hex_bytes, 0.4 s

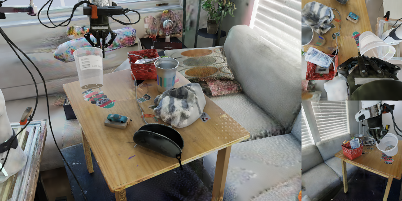R -192 501 1014, 5 93 -37, -97 -4 -24, 6. Camera 647, 0 58 81, 100 0 0

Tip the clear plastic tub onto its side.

6E67FB8E2811B8F829FEE
